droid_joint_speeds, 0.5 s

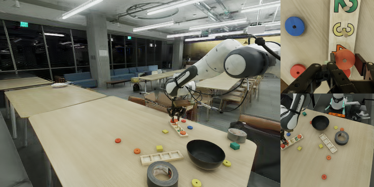R joints -12 39 -12 -89 10 131 7, 660 -275 55, 2 -2 -100, 58 82 0, 36. Camera 189 554 508, 69 -68 -26, -71 -71 -1

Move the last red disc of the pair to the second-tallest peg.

[0.00, 0.03, 0.01, -0.01, 0.01, 0.02, 0.00, 0.76]
